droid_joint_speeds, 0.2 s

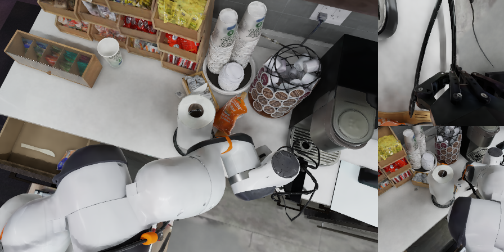R joints -51 35 -11 -107 2 146 -145, 311 -585 240, -4 -12 -99, -99 10 2, 8. Camera 199 -334 1177, 27 6 -96, 23 -97 0

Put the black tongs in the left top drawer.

[0.29, -0.56, -0.42, -0.37, -0.64, -0.24, 0.29, 1.00]
